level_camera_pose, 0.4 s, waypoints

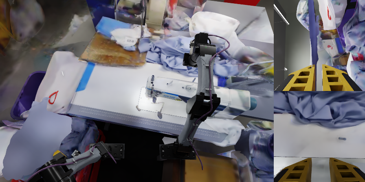R 317 711 552, 6 91 42, 99 1 -16, 22. L -418 875 71, -57 8 82, -4 99 -13, 6. Camera 1045, 1 89 46, 100 -1 0
R579678388506591542599501484022 L395719268443508582496599487006

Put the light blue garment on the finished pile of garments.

L400702296480510598471595485000
